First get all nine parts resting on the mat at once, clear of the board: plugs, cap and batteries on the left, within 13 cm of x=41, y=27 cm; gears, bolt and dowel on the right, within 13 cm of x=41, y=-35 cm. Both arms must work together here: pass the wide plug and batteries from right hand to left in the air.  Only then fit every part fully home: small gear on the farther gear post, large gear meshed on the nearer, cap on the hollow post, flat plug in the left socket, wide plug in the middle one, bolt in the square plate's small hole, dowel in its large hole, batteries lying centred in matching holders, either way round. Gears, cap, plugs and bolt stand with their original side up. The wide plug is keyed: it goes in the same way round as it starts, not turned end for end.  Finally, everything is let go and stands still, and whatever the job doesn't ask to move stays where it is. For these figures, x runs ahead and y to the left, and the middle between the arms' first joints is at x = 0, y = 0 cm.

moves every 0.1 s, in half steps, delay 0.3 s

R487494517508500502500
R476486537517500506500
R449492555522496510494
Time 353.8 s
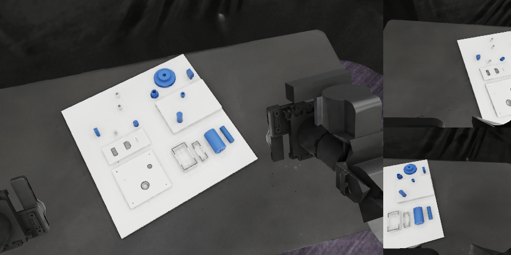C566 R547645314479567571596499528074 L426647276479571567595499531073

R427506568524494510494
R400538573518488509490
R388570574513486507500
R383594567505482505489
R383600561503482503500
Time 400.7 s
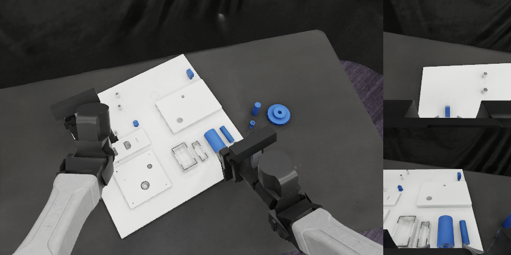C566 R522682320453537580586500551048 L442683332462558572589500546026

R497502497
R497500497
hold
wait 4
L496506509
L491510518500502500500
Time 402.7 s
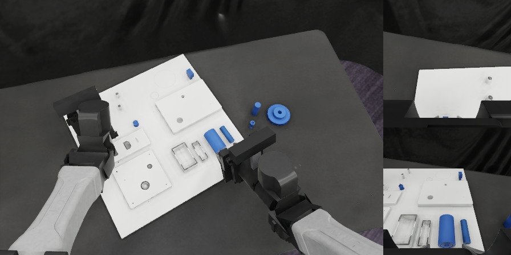C566 R521682319452537579586500552048 L440688338462557573588499547026

L497514495
L496516493
L496514493
L496514493
L496516493494502498500
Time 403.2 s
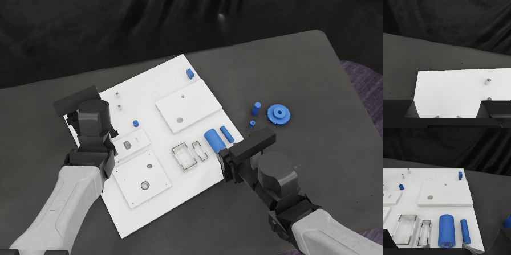C566 R521682319452537579586500552048 L440688338462556573588499547026

L498516493494502498500
L498514491
L500510492
L502506492
L502504494
L502502494
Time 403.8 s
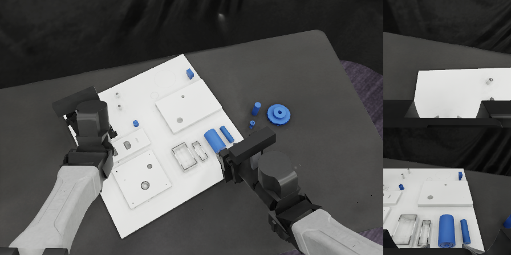C566 R521682319452537579586500552048 L439689338462557573589499546026

L501502496
L501502496
L501502496
L501502496
L501502496
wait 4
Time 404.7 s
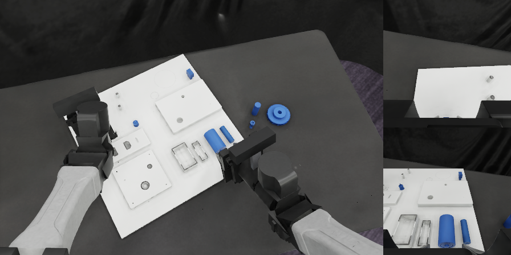C566 R521682319452537579586500552048 L440690337463558572589499546026

L500498500500500500474
L500498500502500501474
L500498500502500501487
L500498500502500501494
L500496500502500501494
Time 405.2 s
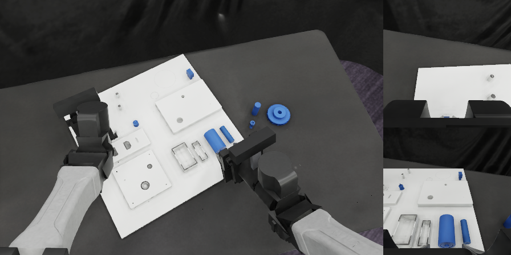C566 R521682319452537579586500552048 L440690337463558572589500546007

L500496500502500501494
L500484500
L500472500
L506454502500506500494
L512436503498510499494
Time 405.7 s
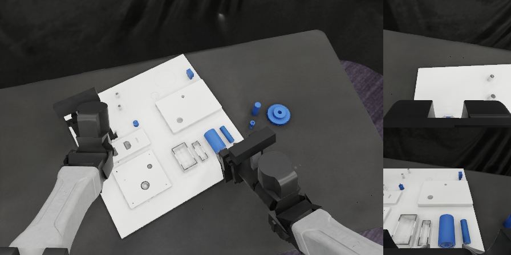C566 R521682319452538579586500552048 L440690337463558572589499546007

L512410503504526501494
L511382505514540504494
L480380480523552506494
L449392456531558508494
L414430432527544509494
L398454430523530508494
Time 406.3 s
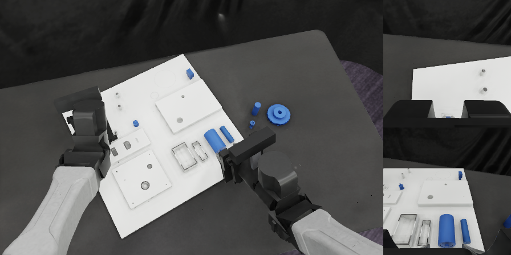C566 R521682319452538579586500552048 L440684332477560577596500529007

L422476457521510506494
L448488484520498503494
L477492509520494503494
L495498519516496502494
L496504515510498501494
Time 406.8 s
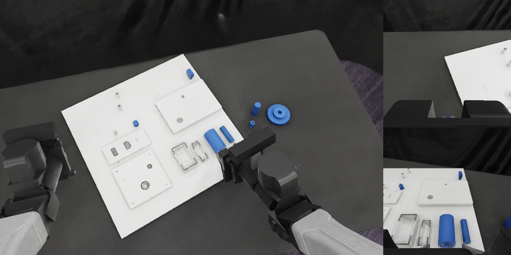C566 R521682319452538579586500552048 L421688315481560578597500523007

L497514510504498499494
L499512510
L497506510
L496498514
L496496514
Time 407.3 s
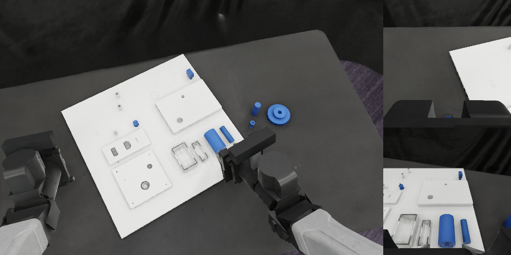C566 R521682319452538579586500552048 L421692314481559578597500523007

L496496514
L496496514
L496496514
L497496510
L500496508
L498496506
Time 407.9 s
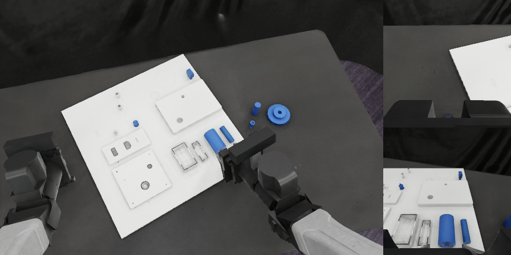C566 R521682319452538579586500552048 L421692315481558579597500524007

L499496504
L499496504
L499496504
L499496504
L499496504
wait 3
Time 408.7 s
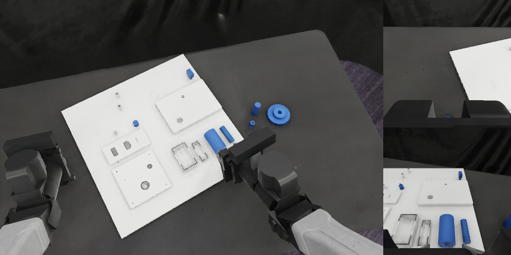C566 R521682319452538579586500552048 L421692316480557580597499524007

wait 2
L501500498498500501523
L501500498498500501523
L501500496498500501520
L501502496
L501502496
L501502496
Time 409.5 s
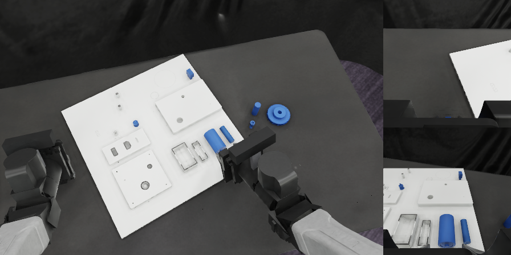C566 R521682319452538579586500552048 L421691316480557580597499524031

hold
hold
hold
hold
L500486500
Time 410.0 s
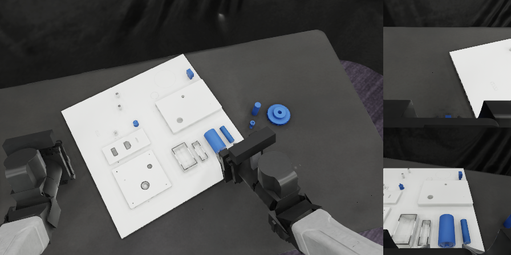C566 R521682319452538579586500552048 L421692316481558579597500524029

L501474498
L498456499
L497436503
L497416505508500502500
L495402505510500503500
L512398511510502503500
L528402518508506502500
L569434537506514500500
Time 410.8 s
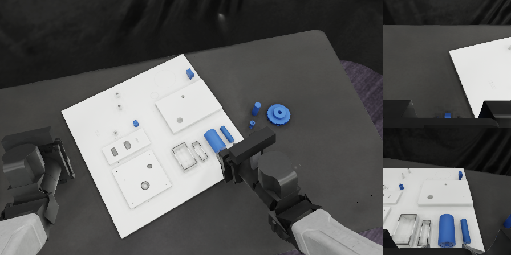C566 R521682319452538579586500552048 L421687315481560577597500524029

L603466549506522500500
L624494555502526499500
L629520558499528498500
L625540559494526498500
L617548557494526498500
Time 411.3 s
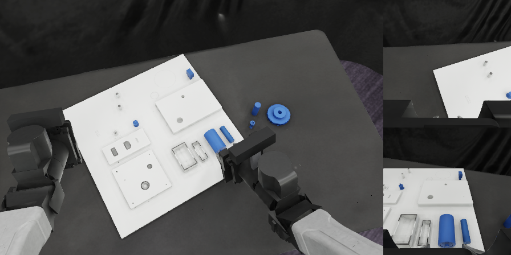C566 R521682319452538579586500552048 L439675325491556583599500510029

L602538551496522499500
L588524550501518498500
L555522535501512498500
L529528522499506498500
L508528508
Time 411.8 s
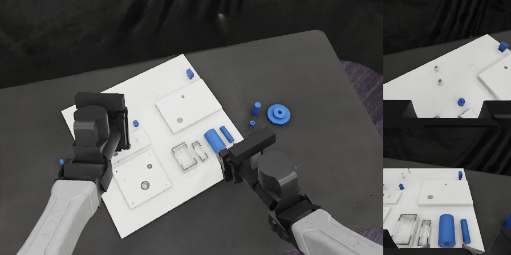C566 R521682319452538579586500552048 L461682335505558582600500494029

L502520507
L498510508
L496504507
L496504507
L496504507
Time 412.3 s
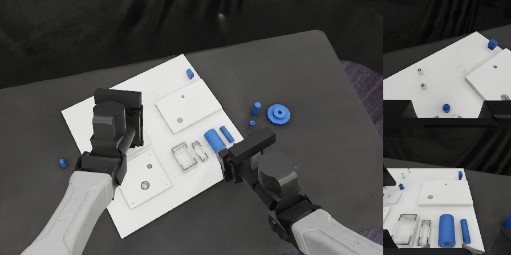C566 R521682319452538579586500552048 L465685337507559581600500491029

L500504508
L502504507
L503500505
L501494504
L501492504
L501492504
L501492504
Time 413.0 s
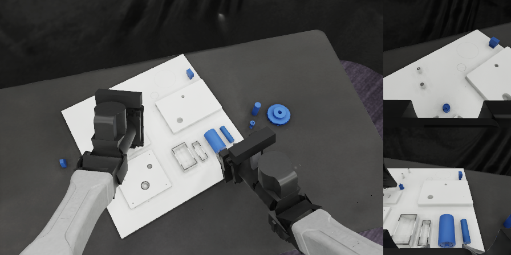C566 R521682319452538579586500552048 L465686337507560580600500491029

L501494504
L501496502
hold
hold
hold
hold
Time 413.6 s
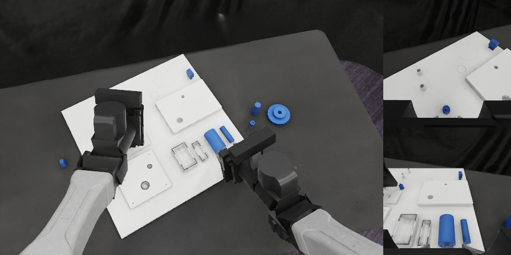C566 R521682319452538579586500552048 L465686338507558581600500491029

L498504508
L497510518
L497516528502500501500
L495524528
L493526519
L493526513
L494520509
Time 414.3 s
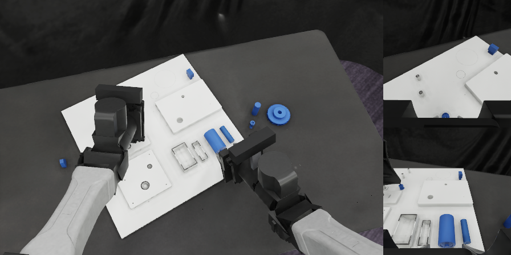C566 R521682319452538579586500552048 L466686342508557582600500491029

L494518507
L495520505
L494522500
L494522498
L495522497
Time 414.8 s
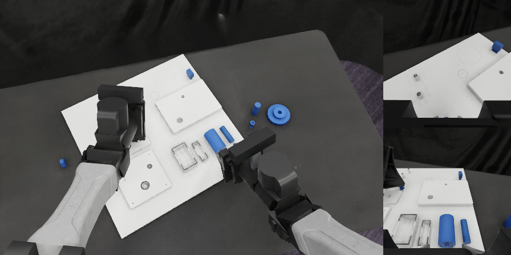C566 R521682319452538579586500552048 L465690343508557582600500491029

L494524492
L494528490493498502500
L492528490493498502500
L493530488491498502500
L495526488493498502500
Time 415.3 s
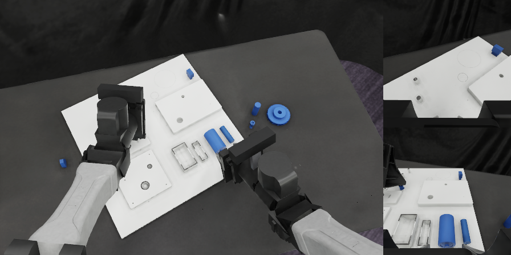C566 R521682319452538579586500552048 L465689344508555583600499491029

L494520490493500502500
L494514490
L496512493
L496510493
L500510492
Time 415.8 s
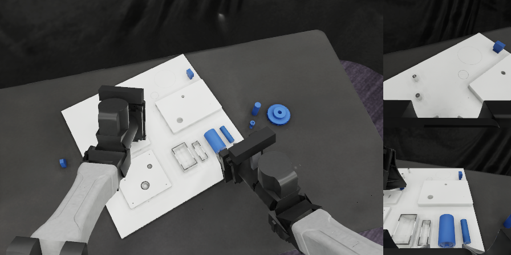C566 R521682319452538579586500552048 L465691344508556582600499491029

L500510492
L500508494
L502506494
L501504496
hold
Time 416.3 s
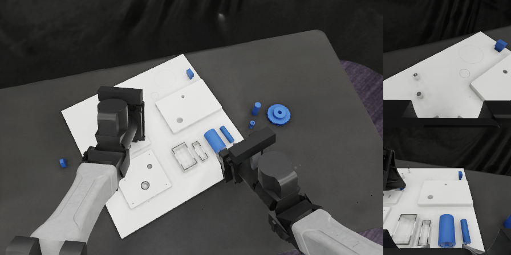C566 R521682319452538579586500552048 L465692343507557582600499491029

hold
hold
hold
L500498500502500501477
L502498501502500501477
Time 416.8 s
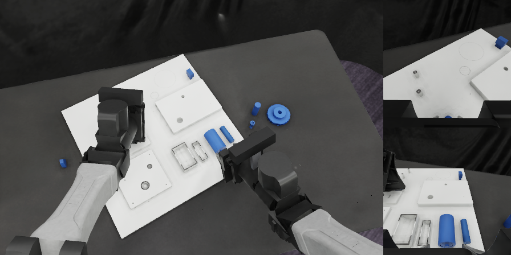C566 R521682319452538579586500552048 L465693343507558581600500491029

L502498501502500501490
L502498501
hold
hold
L502484501
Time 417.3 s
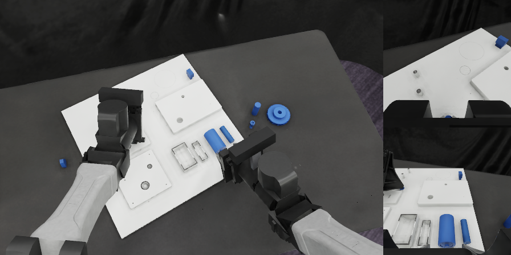C566 R521682319452538579586500552048 L464693343507558581600500491010

L500472500
L500454500
L500436500
L501418498
L499400498501498498490
L479378486509492498490
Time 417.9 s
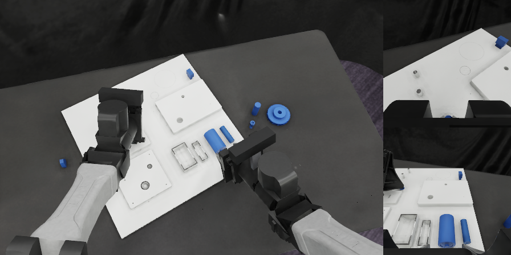C566 R521682319452538579586500552048 L464693343507558581600500491010

L462356480519488497490
L434362458528482497490
L407388437530476497490
L391428418523474498490
L390452416519472499490
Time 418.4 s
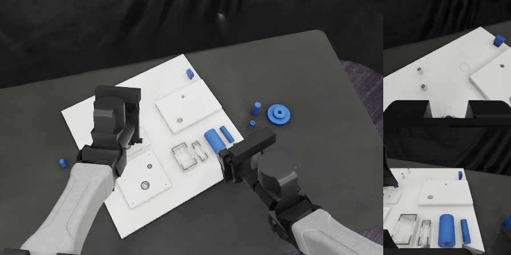C566 R521682319452538579586500552048 L460684335505560580600500494010

L395452419521474499490
L399442426525476500490
L412440448531478502490
L426444468532482504490
L455462497530488504490
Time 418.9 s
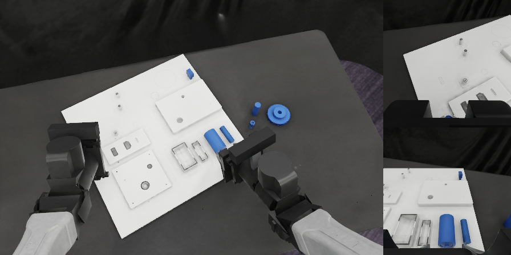C566 R521682319452538579586500552048 L440688312493563577600500509010

L476478512526494505490
L488486522522496504490
L492496523518498503490
L494510515508498500490
L497520503501498498490
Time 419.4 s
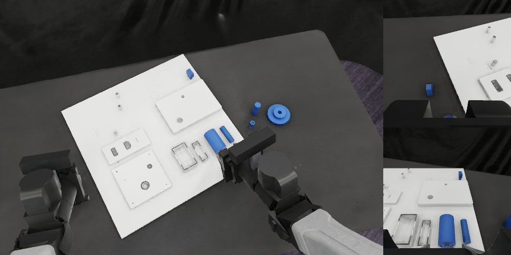C566 R521682319452538579586500552048 L432691304486559579598500517010

L497504505
L496498507
L497498505
L496496507
L497498505
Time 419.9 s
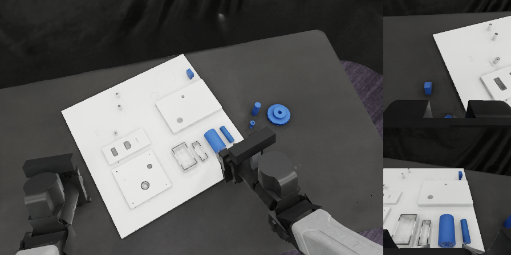C566 R521682319452538579586500552048 L432694304486559579598500517010

L497496505
L497498505
L497498503
L497498503
L497498503
L498498501
hold
